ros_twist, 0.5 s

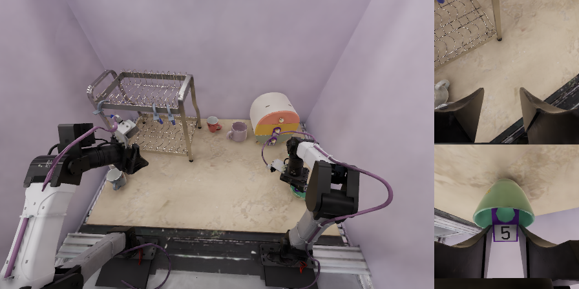R 267 -410 75, -14 -22 -97, 87 -50 -1, 39. L 238 244 307, 66 -47 -58, -58 -81 1, 55. Camera -91 -47 801, 63 4 -78, 4 -100 -1

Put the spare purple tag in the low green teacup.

right_twist: {linear: {x: -0.001, y: -0.001, z: 0.000}, angular: {x: 0.00, y: 0.00, z: 0.00}}
right_gripper: {position: 0.028}
left_twist: {linear: {x: 0.000, y: 0.000, z: 0.000}, angular: {x: 0.00, y: 0.00, z: 0.00}}
left_gripper: {position: 0.055}
